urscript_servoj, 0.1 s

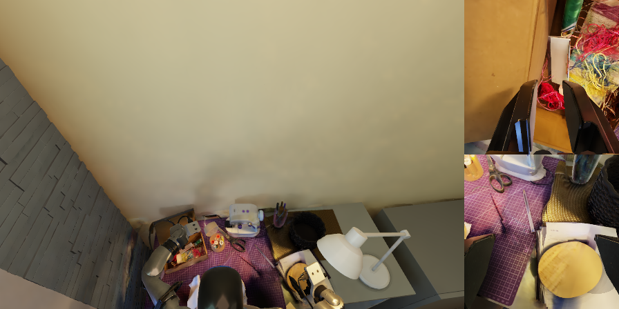R joints 13 -36 -69 -48 14 75 84, 164 -272 198, 74 35 -58, 39 -92 -5, 82. L joints -97 59 -89 16 -36 58 -45, 352 206 105, 21 3 -98, -85 -49 -19, 20. Camera -88 -34 1122, 69 0 -72, -3 -100 -3
servoj([0.2280, -0.6255, -1.2072, -0.8414, 0.2481, 1.3114, 1.4688]) # right
rq_move(0) # right
servoj([-1.6901, 1.0243, -1.5614, 0.2817, -0.6307, 1.0199, -0.7812]) # left
rq_move(192) # left

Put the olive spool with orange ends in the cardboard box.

servoj([-1.7043, 1.0327, -1.5692, 0.2380, -0.6266, 1.0396, -0.7777]) # left
rq_move(189) # left
